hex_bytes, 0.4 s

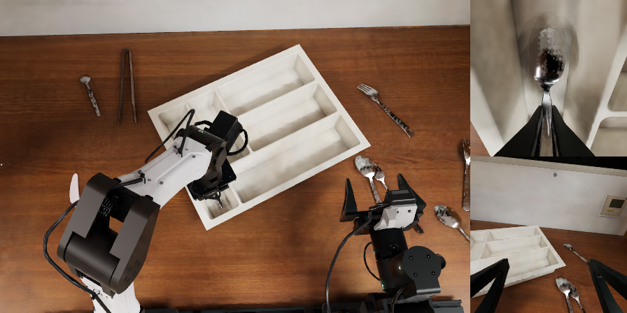R 266 698 224, -7 8 99, 99 -10 8, 94. L -49 862 264, 2 100 0, 89 -2 46, 11. Camera 894, 0 93 37, 100 0 0

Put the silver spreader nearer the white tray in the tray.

8008008008008008000008077FD84E800800800FFF
